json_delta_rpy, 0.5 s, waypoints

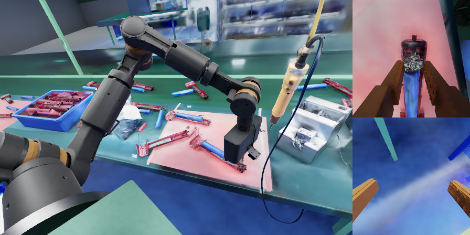R 571 -438 -232, 66 -3 -75, -4 -100 1, 72. L 486 194 57, 1 0 -100, -100 1 -1, 19. Base. Head 46 42. Camera 127 39 554, 49 62 -61, 70 -70 -15

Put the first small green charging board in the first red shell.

{"right": {"position": {"x": 0.0, "y": -0.1, "z": 0.0}, "rotation": {"roll": 0.0, "pitch": 0.1, "yaw": 0.0}}, "left": {"position": {"x": -0.3, "y": -4.3, "z": -17.1}, "rotation": {"roll": -0.1, "pitch": -0.2, "yaw": 0.5}, "grip": 0.21}}
